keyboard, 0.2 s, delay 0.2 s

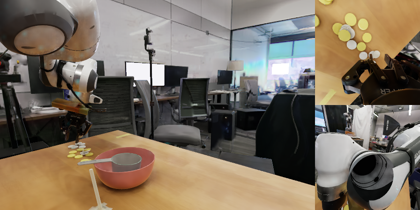R -367 246 769, -26 97 1, -97 -26 1, 39. Camera 285, 0 14 99, 100 2 0

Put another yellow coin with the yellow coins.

> d5 r1 s13 i1 q7 l2
